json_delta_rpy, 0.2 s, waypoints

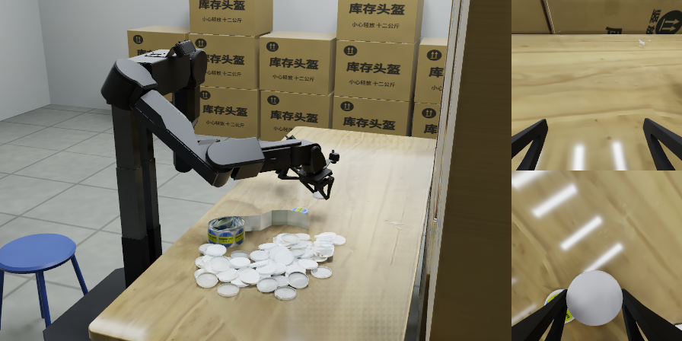R 548 46 74, 20 28 -94, 83 -56 2, 54. L 441 229 71, 93 0 -36, 1 -100 1, 99. Camera 941 -1668 792, -32 88 -34, 94 34 0

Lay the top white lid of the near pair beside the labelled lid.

{"right": {"position": {"x": -8.0, "y": 16.2, "z": -48.0}, "rotation": {"roll": -0.8, "pitch": 1.5, "yaw": 0.0}, "grip": 0.43}}
